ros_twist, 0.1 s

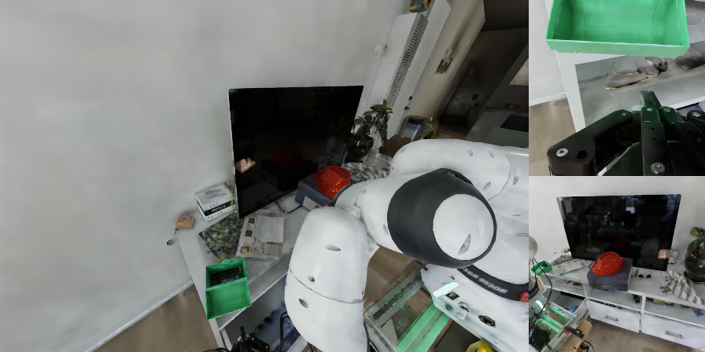R 538 -206 491, -15 -89 -44, -99 15 4, 0. Camera 579 -36 1157, -40 -75 -53, -89 45 4

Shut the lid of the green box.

twist: {linear: {x: -0.031, y: -0.120, z: -0.014}, angular: {x: 0.00, y: 0.00, z: 0.00}}
gripper: {position: 0.000}
